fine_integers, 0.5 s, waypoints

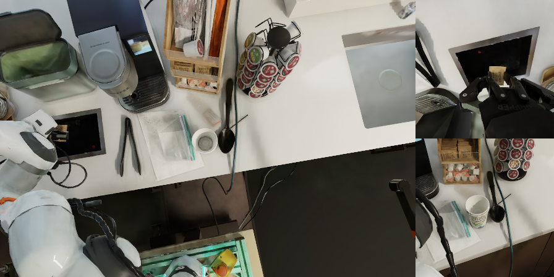R 608 342 73, 18 1 -98, 25 97 6, 40. Camera 355 -159 1028, 13 -3 -99, -20 -98 0
60768,34155,7264,3876,29354,537,4042

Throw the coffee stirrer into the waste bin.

61272,34194,7003,4017,29428,375,6471
